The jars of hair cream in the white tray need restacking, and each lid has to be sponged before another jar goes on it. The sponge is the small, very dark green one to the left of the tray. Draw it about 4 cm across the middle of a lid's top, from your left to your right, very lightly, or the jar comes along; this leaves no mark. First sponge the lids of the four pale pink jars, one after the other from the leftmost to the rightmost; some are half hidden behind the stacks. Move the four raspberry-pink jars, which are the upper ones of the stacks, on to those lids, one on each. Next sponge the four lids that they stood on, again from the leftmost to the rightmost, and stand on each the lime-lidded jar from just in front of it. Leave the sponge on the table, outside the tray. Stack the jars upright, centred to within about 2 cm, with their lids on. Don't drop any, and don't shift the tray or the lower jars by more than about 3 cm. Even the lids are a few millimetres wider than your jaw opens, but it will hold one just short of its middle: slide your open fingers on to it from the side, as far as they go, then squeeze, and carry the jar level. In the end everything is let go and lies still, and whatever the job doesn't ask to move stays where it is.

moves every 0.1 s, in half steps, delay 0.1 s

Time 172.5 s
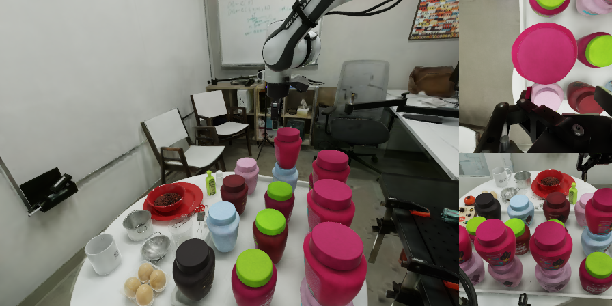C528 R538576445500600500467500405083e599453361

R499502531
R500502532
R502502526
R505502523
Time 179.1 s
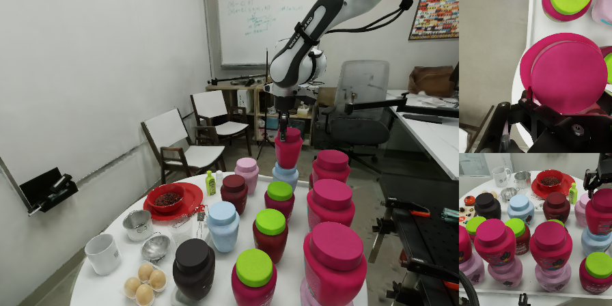C528 R546588447499600500476500403081e598456366

R502502501499500497460
R500490500
R502478501
R502460501
R502444501
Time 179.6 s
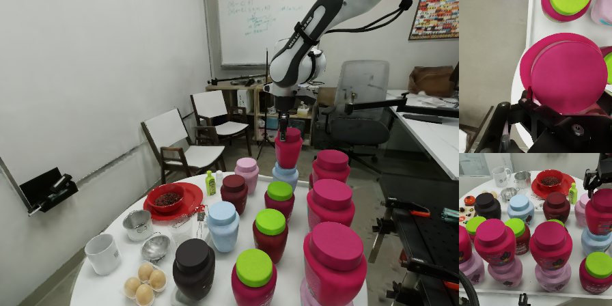C528 R546588447500600499476499403081e598456366

R501444503
R498444506
R497446510
R497446510
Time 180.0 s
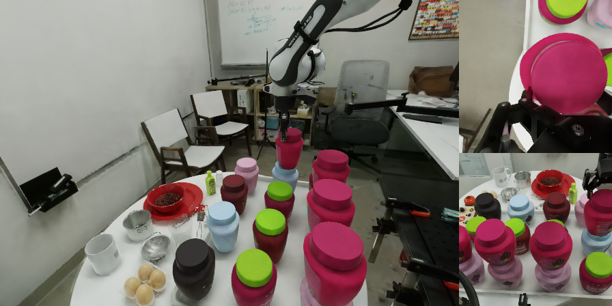C528 R547588446501600497476498403080e599456366

R496446511
R496446511
R496448511
R499456510
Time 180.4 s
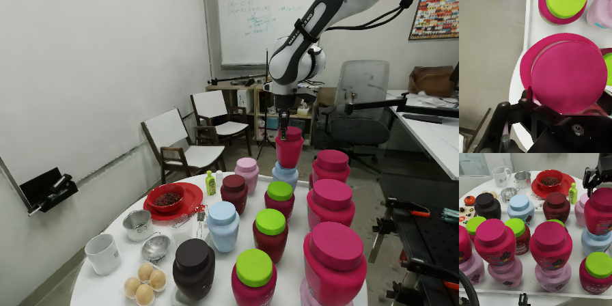C528 R546584447500600499477499403080e600454365

R499472504
R500490500
R499506496
R502514494
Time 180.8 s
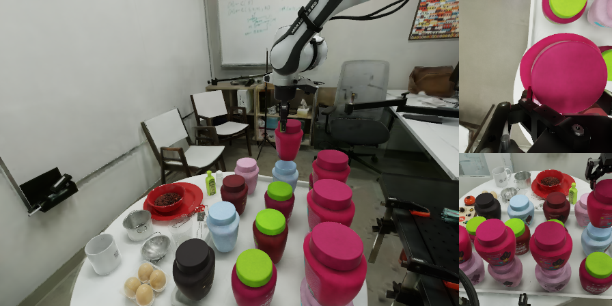C528 R546580447500600500476500403080e601452363

R501514496
R501512503
R500506506
R497504510
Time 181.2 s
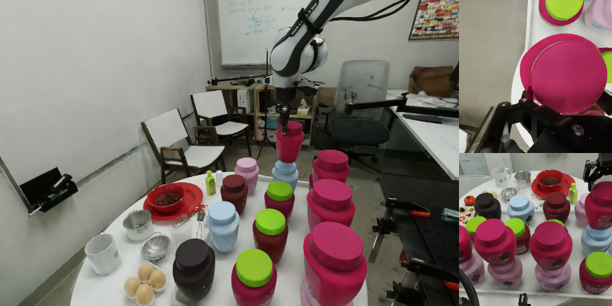C528 R547581446501600499476499403080e601452363

R495504509
R495504509
R494502506
R496502505
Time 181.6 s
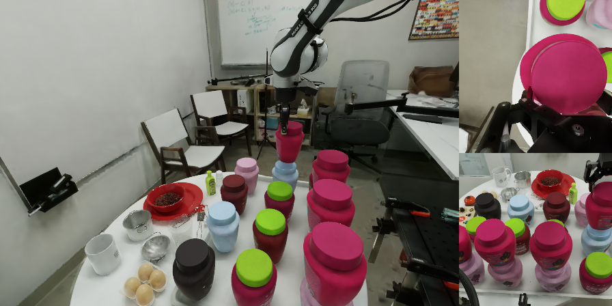C528 R547581447501600500476500403080e601453363

R496500505
R497500503
R497498503
hold
hold
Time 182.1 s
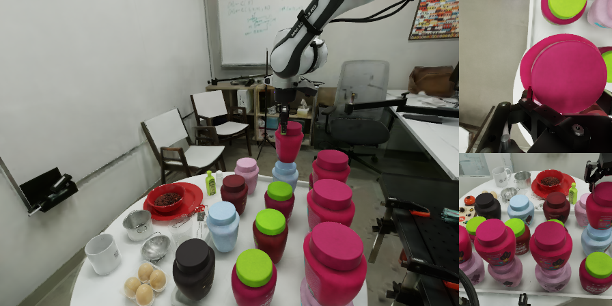C528 R546581447501600500476500403080e600453363

hold
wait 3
R480500502
R460500506
R435500513
